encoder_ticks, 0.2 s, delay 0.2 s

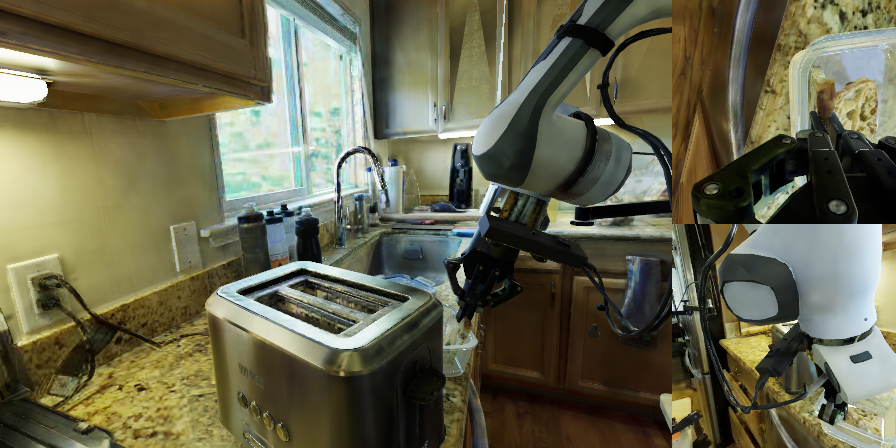R joints -3 -10 -21 -156 36 158 9, 422 -159 86, 33 15 -93, 85 38 36, 7. Camera 315 396 350, 52 -83 -18, -85 -52 -6
2018,1930,1807,275,2453,3842,2154,7

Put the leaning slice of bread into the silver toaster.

1924,1796,1857,273,2290,3725,2293,8
